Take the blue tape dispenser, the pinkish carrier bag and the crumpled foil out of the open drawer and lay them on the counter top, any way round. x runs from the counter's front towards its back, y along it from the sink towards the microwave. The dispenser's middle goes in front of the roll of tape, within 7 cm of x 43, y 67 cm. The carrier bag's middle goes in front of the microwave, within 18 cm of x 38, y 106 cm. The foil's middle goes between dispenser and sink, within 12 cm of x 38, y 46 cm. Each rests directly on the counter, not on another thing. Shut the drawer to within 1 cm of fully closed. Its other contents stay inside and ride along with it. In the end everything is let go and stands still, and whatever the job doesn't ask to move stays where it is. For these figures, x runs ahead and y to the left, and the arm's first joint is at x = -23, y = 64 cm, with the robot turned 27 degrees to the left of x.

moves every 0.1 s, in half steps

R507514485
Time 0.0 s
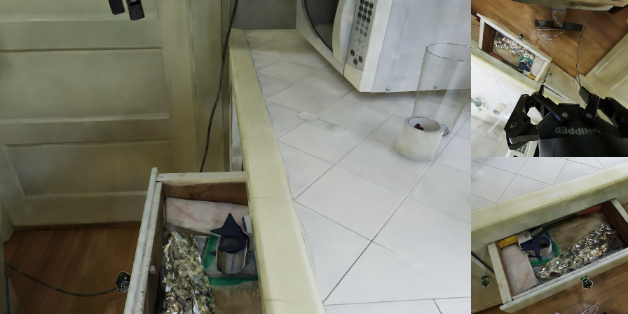C533 R458534410513599498446509584088e357434343

R514528471
R525548452502500500500
R536560439
R539562435504498498500
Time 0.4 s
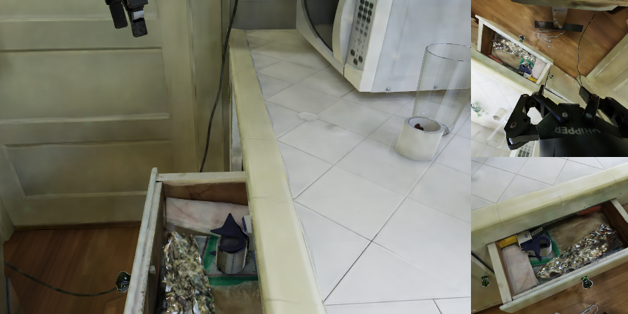C533 R459539406512599499447507584088e358434343

R539564433
R539564433504498498500
R541566431
R534550447
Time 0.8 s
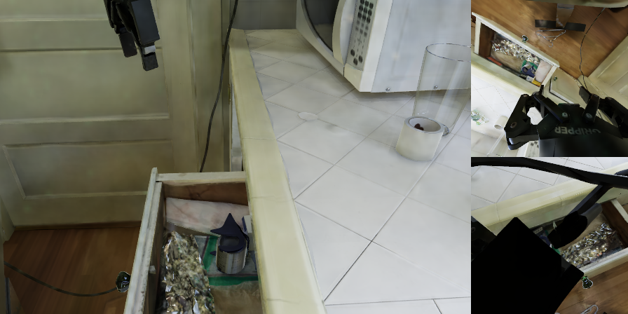C533 R464550395511599501448505585088e362433345

R534550447
R536554445502496498500
R539562435
R532550445
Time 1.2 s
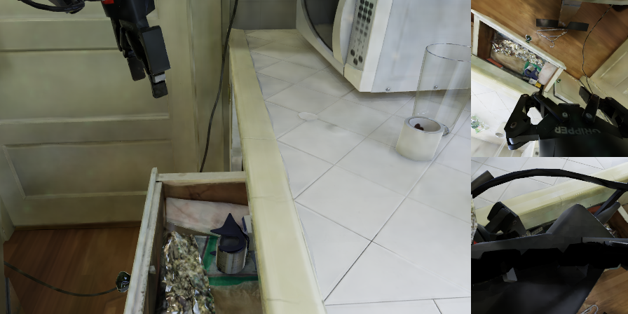C533 R468557388510599502448504585088e368431347

R534554443502498498500
R536556441
R539562433504498496500
R532552445
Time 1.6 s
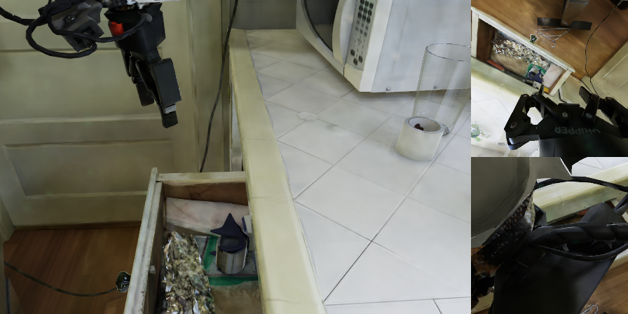C533 R472565380510599503448502585088e376431349

R532554445
R532558445502498498500
R538564439
R530552450
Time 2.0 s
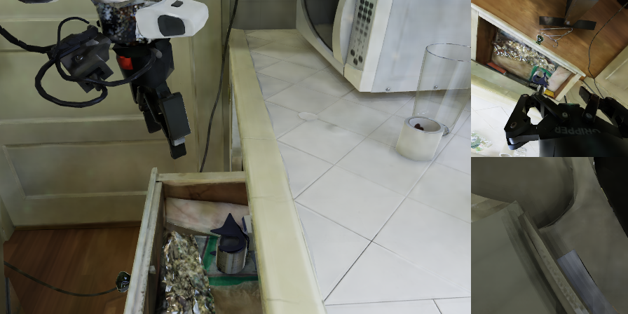C533 R475573372510599504448502585088e385431351

R533558453502498500500
R537564455
R537562459
R535574461502498498500
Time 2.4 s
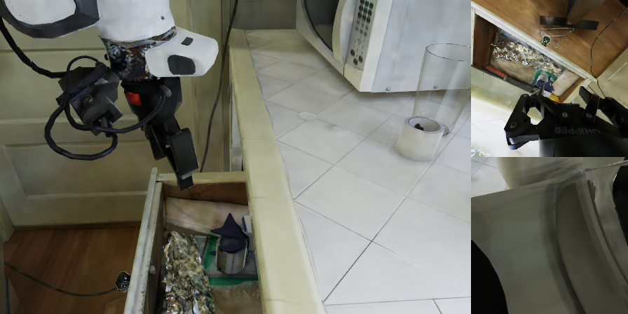C533 R478582365509599506448499586088e396432354

R534584465
R530570474
R527578480
R523584488496496496500
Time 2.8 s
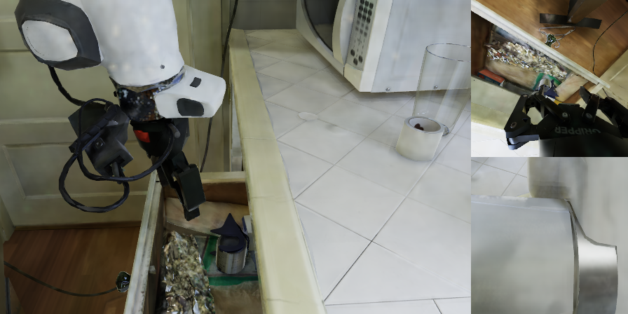C533 R480592362509599508448498586088e409436360

R520568493
R517570489
R517572489
R511562489
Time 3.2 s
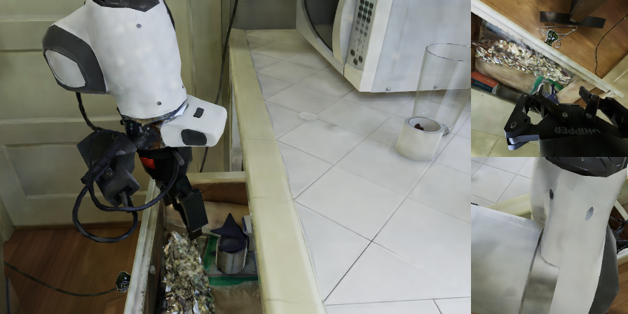C533 R480603362509599507448499585088e420442363

R503552490
R487534489
R471518490
R453506489
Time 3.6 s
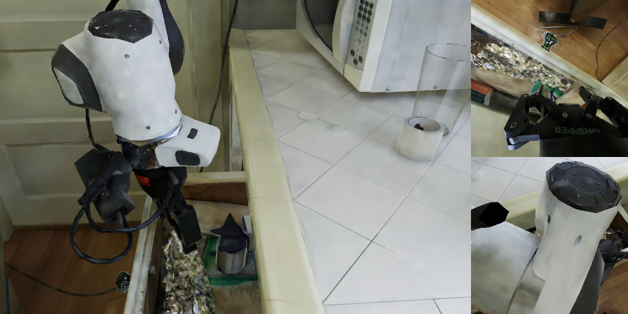C533 R477609362509599507448499585088e427446359

R435498487
R415498484
R398500481
R406502481
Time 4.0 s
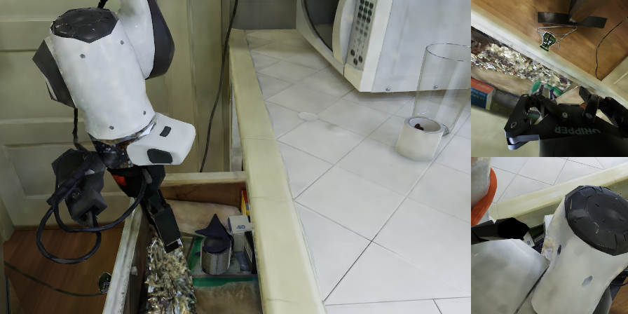C533 R469608362512599507449499586087e428446349

R418502482
R455498485496496502500
R487494489e492494507
R530484494e478478578
